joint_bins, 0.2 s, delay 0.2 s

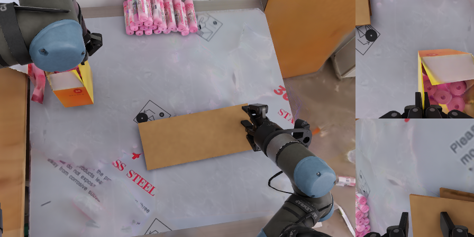R joints -48 -119 -133 26 72 115, 568 -81 52, 69 19 -70, -70 -8 -71, 43. L joints -73 -112 -82 -75 89 191, 655 365 209, 0 0 -100, -11 99 0, 3. Camera 284 197 865, 32 -9 -94, -3 -100 9

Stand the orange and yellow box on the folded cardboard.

128 128 128 128 128 128 126 122 135 119 133 127 93 0
